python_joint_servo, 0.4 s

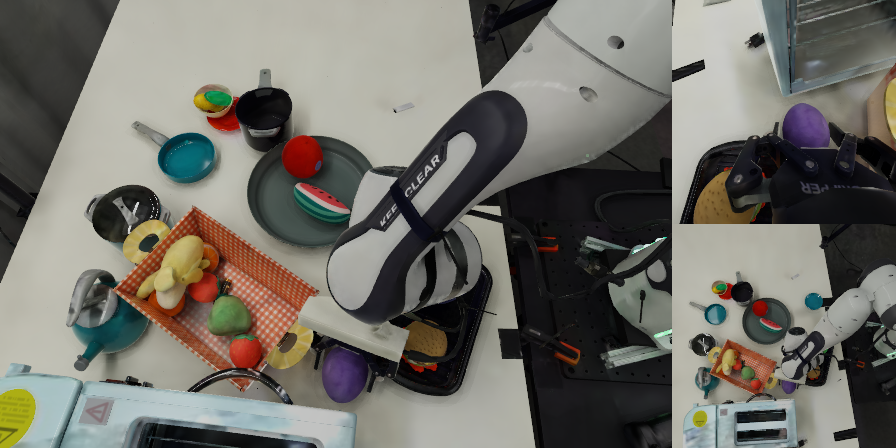R joints -24 29 34 -132 65 158 55, 520 171 25, 14 60 -79, 94 -32 -7, 84. Camera 527 268 731, 3 -46 -89, -100 -6 0
arm.servo_j([-0.413, 0.511, 0.596, -2.300, 1.131, 2.763, 0.953])
arm.gripper.move(0.084)

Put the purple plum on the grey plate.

arm.servo_j([-0.406, 0.505, 0.588, -2.301, 1.120, 2.753, 0.971])
arm.gripper.move(0.044)
